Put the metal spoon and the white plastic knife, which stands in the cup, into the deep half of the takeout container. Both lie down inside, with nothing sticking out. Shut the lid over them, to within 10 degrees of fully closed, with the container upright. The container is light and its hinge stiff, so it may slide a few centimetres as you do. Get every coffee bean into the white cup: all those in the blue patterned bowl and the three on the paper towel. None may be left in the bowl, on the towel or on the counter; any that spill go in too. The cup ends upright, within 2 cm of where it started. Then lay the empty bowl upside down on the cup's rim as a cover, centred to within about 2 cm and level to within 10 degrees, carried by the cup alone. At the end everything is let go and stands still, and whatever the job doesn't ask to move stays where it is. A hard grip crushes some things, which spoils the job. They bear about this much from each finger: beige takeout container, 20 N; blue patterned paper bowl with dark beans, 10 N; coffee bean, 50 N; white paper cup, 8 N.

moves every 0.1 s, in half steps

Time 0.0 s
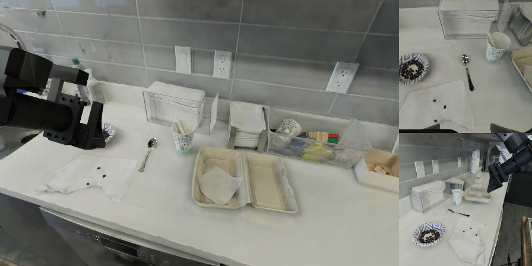C538 R432583351525566571594502465074

R516496518509494495460
R531490539518488488460
R558500566527480481465
R575520587530472476487
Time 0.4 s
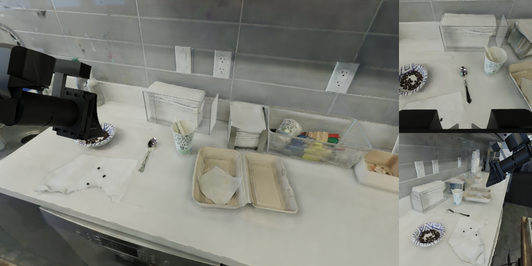C538 R438580356526557578595500469023

R587546601528468472507
R590554609528464470500
R588548611533460468500
R588534611537460465500
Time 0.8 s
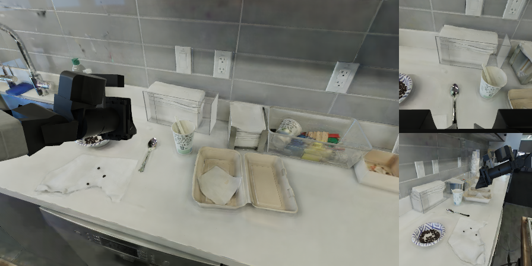C538 R454589370521544587598492480025

R589516615542460461500
R589504617544460460500
R589510613544460462500
R590506609544462462500
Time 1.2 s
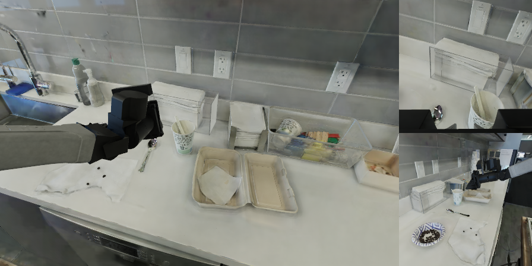C538 R469596387511527596598481494025

R582504596539464463500
R569506584535468464500
R546504561526474473500
R531506543519480480500
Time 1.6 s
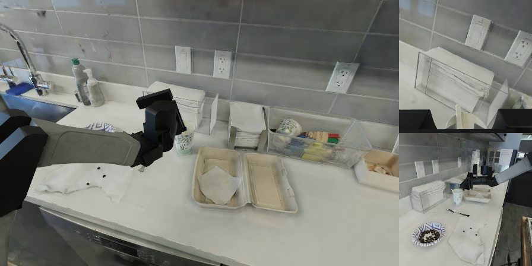C538 R480599399503512599595470501025

R503522523507488495500
R486540512497492504500
R483546504493496507500
R488548500493496507500
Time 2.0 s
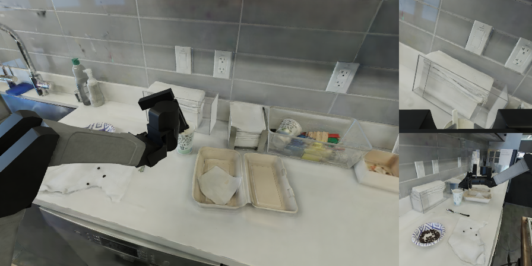C538 R481598401499508600594466503025

R490546501493498507500
R490548501493498507500
R490548499493498507500
R490548501491498507500
R490546499491498507500
R492536501493498507500
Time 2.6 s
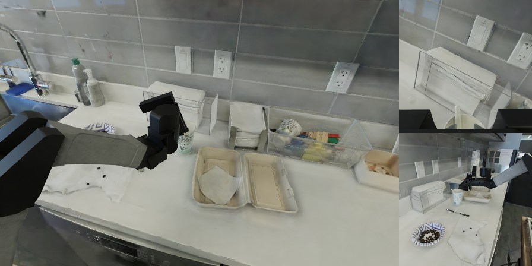C538 R481602401499510600595468504025

R494522499495498505500
R496508499
hold
hold
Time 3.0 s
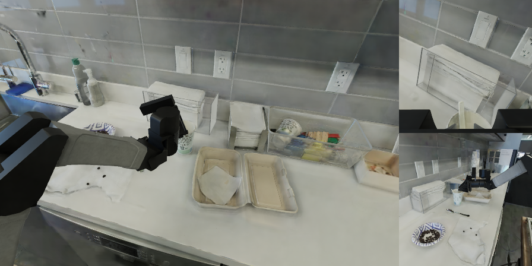C538 R480604401498511599595469505025

hold
R503488506502500498500
R506476515505500497500
R504478529505500497500
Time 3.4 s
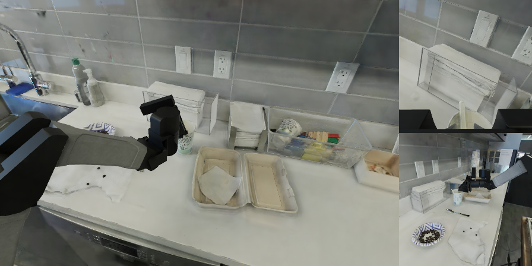C538 R480604401498511599595470505025

R503480541505500497500
R501486549
R503494549
R506496547
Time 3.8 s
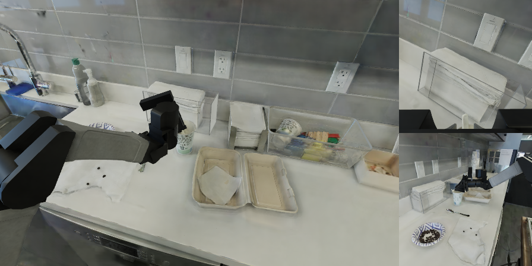C538 R478604408495510599595469508025

R510496548503506496500
R510492544503506496500
R511490540503506496500
R512488530505504497500
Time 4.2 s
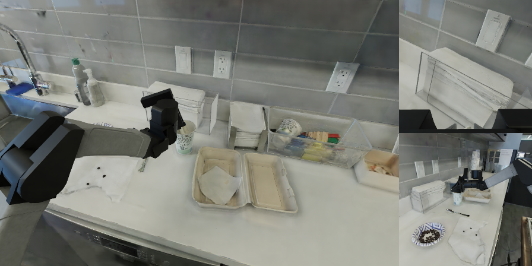C538 R477606414495510599595469508025

R513486522505504497500
R513498510500506498500
R510508503498506500500
R508504503
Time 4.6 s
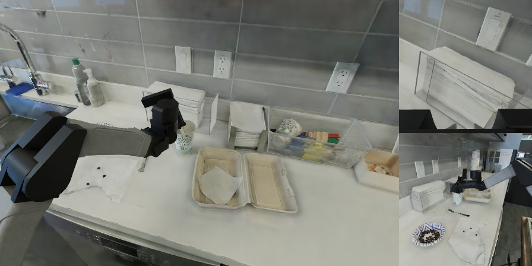C538 R477607415495511599595469508025

R508504503
R508502503
R508502503
R508502503
R508502503
R508502503
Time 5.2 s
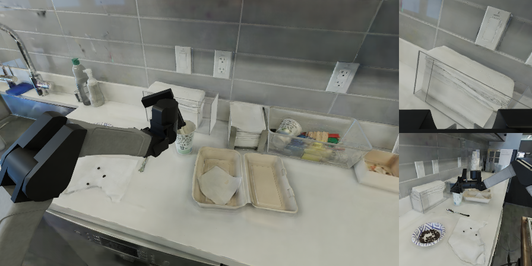C538 R477607416496511599595469507025

R506500503
R504498503
R504492503
R502490502
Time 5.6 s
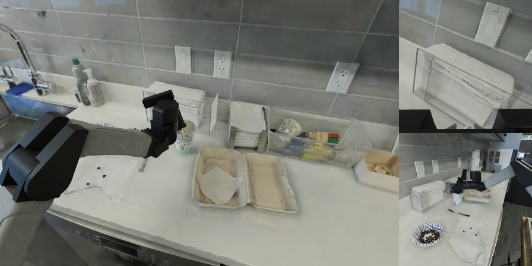C538 R478608416497512599595470506025

R502490502
R502490502
R502492502
R500494500
hold
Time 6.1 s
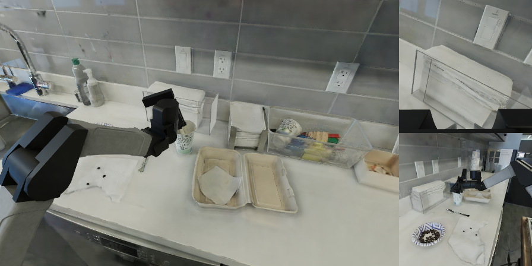C538 R478607416497511599595469506025

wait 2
R500500498500500500495
R500500498500500500495
R500500498500500500490
R500500500500500500491
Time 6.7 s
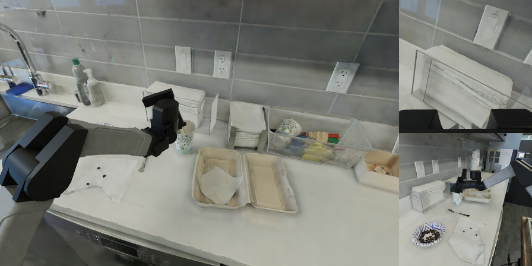C538 R478607416497511599595469506013

R500500498500500500491
R500500498500500500495
R500500498500500500495
R500500500500500500495
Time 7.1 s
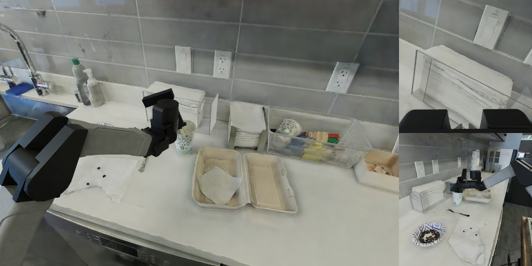C538 R478607416497511599595469506008

R500500498500500500505
hold
hold
hold
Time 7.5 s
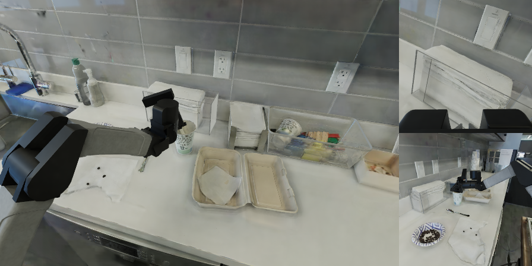C538 R478607416497511599595469506008

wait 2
R496480499502500498500
R494460499
R492442499506500497500
R488422500508500497500
R484398500511500495500
R482380502513500494500
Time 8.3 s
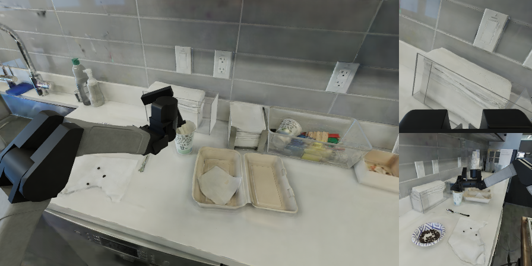C538 R478605416497511599595469506008

R479362503515500492500
R479352503517500492500
R481352504517500492500
R480356501515500494500
